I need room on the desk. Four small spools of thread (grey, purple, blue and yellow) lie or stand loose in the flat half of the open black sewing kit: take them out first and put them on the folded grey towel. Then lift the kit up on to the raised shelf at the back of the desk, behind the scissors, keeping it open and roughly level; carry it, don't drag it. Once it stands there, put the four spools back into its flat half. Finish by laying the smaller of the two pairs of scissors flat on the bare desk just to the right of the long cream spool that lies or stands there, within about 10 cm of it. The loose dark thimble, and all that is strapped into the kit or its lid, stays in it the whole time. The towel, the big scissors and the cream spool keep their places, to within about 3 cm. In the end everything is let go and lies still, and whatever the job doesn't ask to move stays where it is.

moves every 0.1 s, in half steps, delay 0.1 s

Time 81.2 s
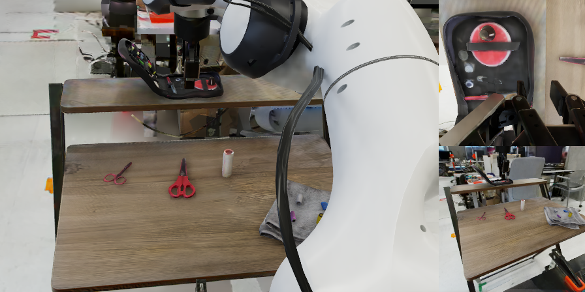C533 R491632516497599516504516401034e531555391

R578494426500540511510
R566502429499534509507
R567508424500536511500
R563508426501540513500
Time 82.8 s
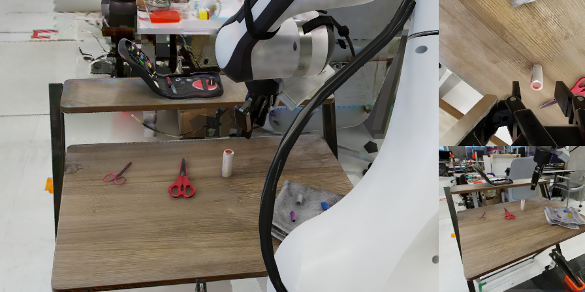C533 R525644483493597525438515423044e550519371

R554496474506536510500
R559498470507538512500
R563498469509542512500
R556494478508536510500
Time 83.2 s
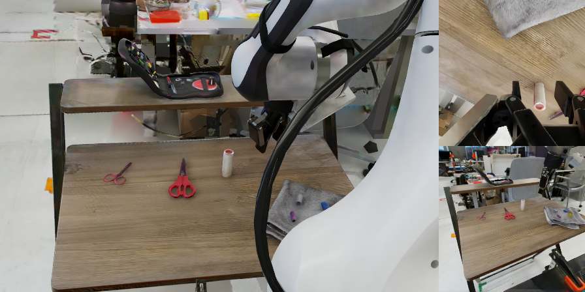C533 R533647475493596528424512436044e551516367

R561498474508538510500
R564498472508540510500
R557494482508536510500
R562498478508538510500
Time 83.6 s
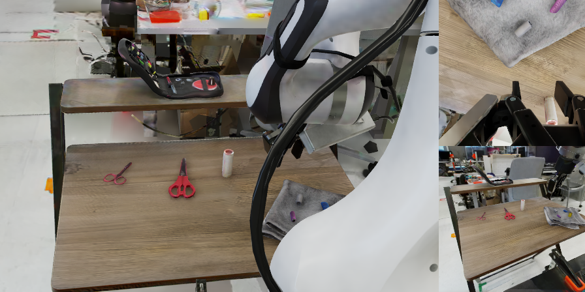C533 R541651467493595531413510452044e553514364

R566498476508540510500
R558496483508536510500
R564498481508538510500
R567500480508540510500
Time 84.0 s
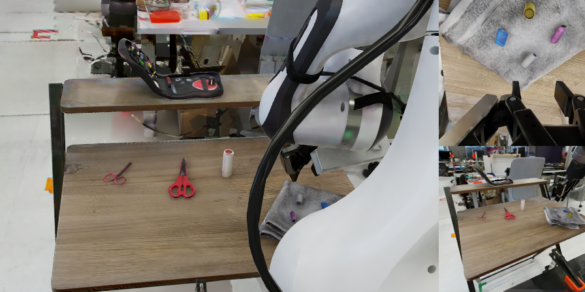C533 R550654460495594534405506468044e554512362

R556496489508534510500
R553504492508534510500
R551510497508534510500
R542526514506526509500
